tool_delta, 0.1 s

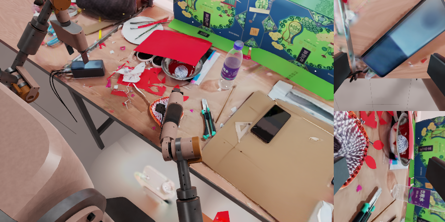R 26 763 526, 9 48 87, 21 -86 46, 78. L -355 767 750, 0 100 -1, 80 0 -60, 78. Camera 867, 0 84 54, 100 0 0

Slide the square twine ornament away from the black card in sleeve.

R514503515503502490500 L500500500
